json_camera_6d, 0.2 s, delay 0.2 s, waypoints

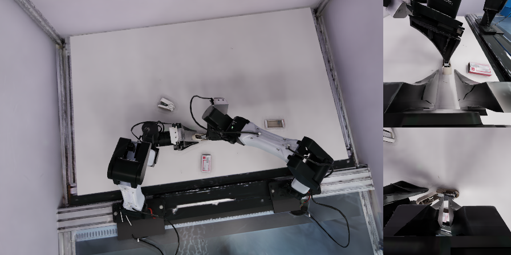R 72 26 1137, -29 -8 95, 96 -3 29, 11. L 10 37 1132, 99 -12 13, 14 97 -22, 37. Camera 1163, 0 -20 -98
{"right": {"position": [0.072, 0.026, 1.137], "rotation": [-0.008, -0.996, -0.086, 0.957, -0.033, 0.287], "gripper": 0.011}, "left": {"position": [0.010, 0.037, 1.132], "rotation": [0.096, -0.234, -0.967, 0.142, 0.965, -0.219], "gripper": 0.037}}

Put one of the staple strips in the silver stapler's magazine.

{"right": {"position": [0.076, 0.021, 1.138], "rotation": [0.002, -0.996, -0.092, 0.961, -0.023, 0.274], "gripper": 0.004}, "left": {"position": [0.010, 0.037, 1.132], "rotation": [0.092, -0.235, -0.968, 0.136, 0.965, -0.222], "gripper": 0.038}}
